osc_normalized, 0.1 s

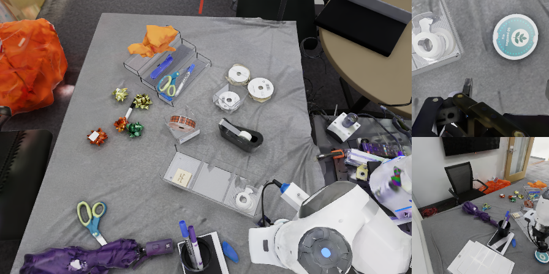R 378 176 118, -4 -16 -99, -75 65 -7, 87. Camera 555 261 852, 3 -45 -89, -100 -6 0

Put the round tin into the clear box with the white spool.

[-0.051, -0.022, -0.042, 0.049, -0.013, -0.056, -1.00]
